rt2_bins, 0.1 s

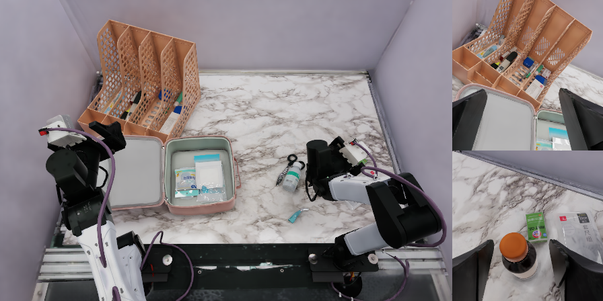R 305 -360 95, 52 -83 -19, -85 -52 -9, 66. L 267 361 310, 99 12 -6, 13 -91 40, 89. Camera -172 50 968, 50 -1 -87, -1 -100 1

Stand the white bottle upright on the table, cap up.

0 127 131 132 130 135 132 65 128 128 128 128 128 128 0
